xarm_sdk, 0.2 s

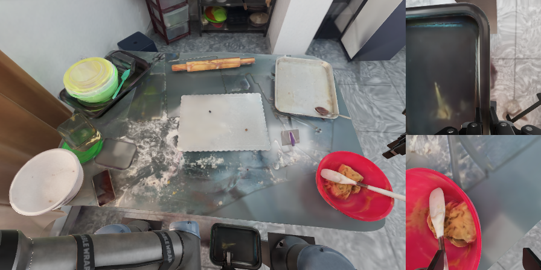R 374 -604 148, -23 31 -92, 60 -70 -38, 87. L -37 -50 14, 18 0 -98, -98 0 -18, 12. Camera 70 4 773, 47 9 -88, 9 -99 -5
right.set_servo_cartesian([374.2, -603.7, 148.4, -157.4, -1.6, 39.9])
right.set_gripper_position(846)
left.set_servo_cartesian([-36.6, -50.5, 13.9, -169.9, -0.1, -90.1])
left.set_gripper_position(115)

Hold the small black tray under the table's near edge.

right.set_servo_cartesian([374.2, -603.7, 148.5, -157.4, -1.6, 39.8])
right.set_gripper_position(845)
left.set_servo_cartesian([-37.9, -45.0, -45.0, -170.0, 0.1, -90.2])
left.set_gripper_position(1)
